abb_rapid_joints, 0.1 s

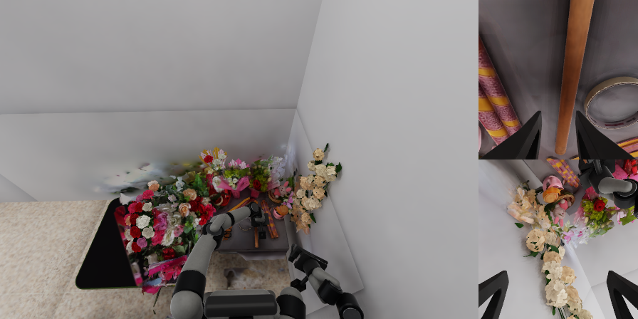R joints -160 153 -119 -142 -34 -58 -73, 196 -259 372, 77 -2 -64, 34 86 39, 89. L joints -68 -13 -89 -44 -31 -28 -55, 460 -126 60, 11 2 -99, -4 100 1, 29. Camera -74 4 1228, 67 -2 -74, -3 -100 0
T_ROB_R: MoveAbsJ [-160.4,152.5,-119.2,-141.9,-34.0,-58.5,-73.1], vmax, fine, tool0;
T_ROB_R: g_MoveTo 89.3;
T_ROB_L: MoveAbsJ [-68.0,-13.1,-89.1,-44.0,-31.0,-28.0,-54.7], vmax, fine, tool0;
T_ROB_L: g_MoveTo 29.1;

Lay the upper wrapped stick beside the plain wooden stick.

T_ROB_R: g_MoveTo 89.1;
T_ROB_L: MoveAbsJ [-62.3,-24.3,-85.8,-35.8,-40.7,-17.5,-57.8], vmax, fine, tool0;
T_ROB_L: g_MoveTo 35.9;
